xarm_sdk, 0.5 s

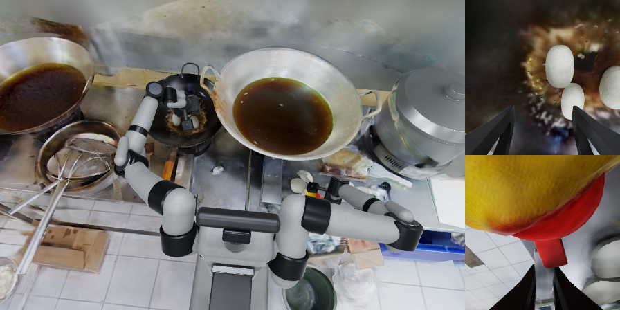R 273 -401 75, -7 -15 -99, 93 -36 -1, 14. L 569 231 259, 34 -15 -93, -16 96 -22, 52. Camera -177 2 1185, 51 3 -86, 9 -100 1
right.set_servo_cartesian([272.7, -400.5, 75.0, -179.3, 9.5, 69.0])
right.set_gripper_position(137)
left.set_servo_cartesian([568.9, 231.2, 259.3, -166.9, 17.7, -166.5])
left.set_gripper_position(488)

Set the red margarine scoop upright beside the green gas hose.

right.set_servo_cartesian([285.8, -326.5, 110.8, -178.9, 8.0, 84.0])
right.set_gripper_position(0)
left.set_servo_cartesian([568.9, 231.2, 259.2, -166.8, 17.7, -166.5])
left.set_gripper_position(490)
